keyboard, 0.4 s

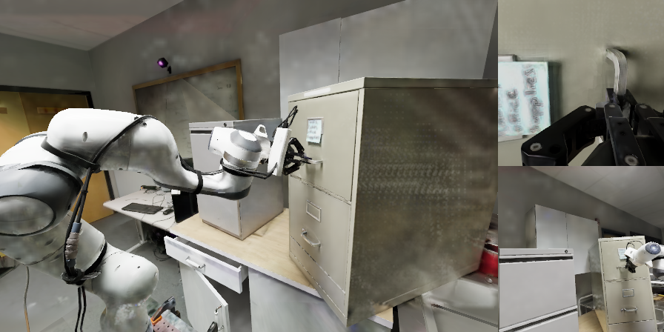R 197 154 693, 90 29 32, -27 96 -10, 11. Camera 690, -1 23 97, 100 5 0

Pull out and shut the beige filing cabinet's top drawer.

> a10 f1 s4 q1 x11
